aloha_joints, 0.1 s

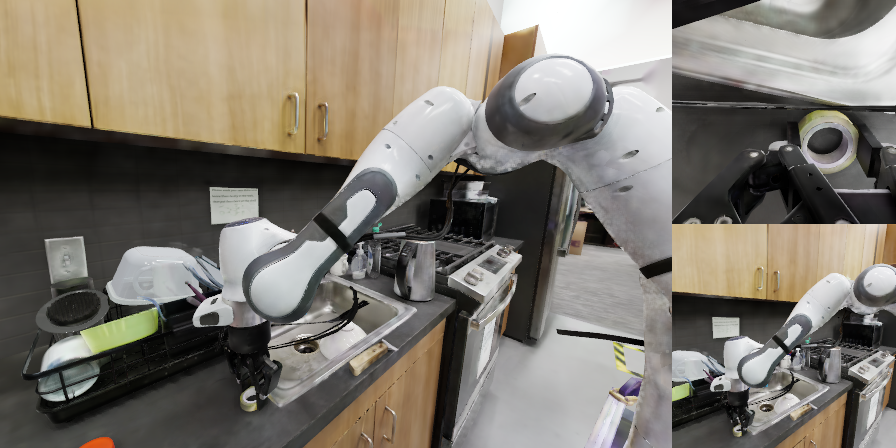R joints 21 35 20 -105 -17 136 -61, 492 409 140, -1 -1 -100, -93 -36 2, 44. Camera 60 539 558, 79 -58 -17, -59 -81 3
[0.373, 0.607, 0.344, -1.830, -0.290, 2.370, -1.066, 0.49]

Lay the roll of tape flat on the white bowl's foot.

[0.352, 0.536, 0.363, -1.845, -0.257, 2.326, -1.078, 0.05]
